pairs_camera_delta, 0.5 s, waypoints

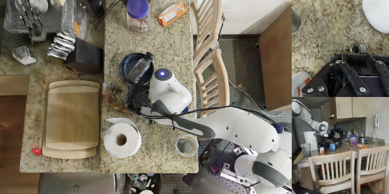R 40 96 1191, -8 54 84, -96 -26 8, 46. Camera 1253, -1 -22 -98

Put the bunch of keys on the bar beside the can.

position x=-10 y=+27 z=+15 rotation rx=+7.3 ry=-3.5 rz=+2.3 grip=+1
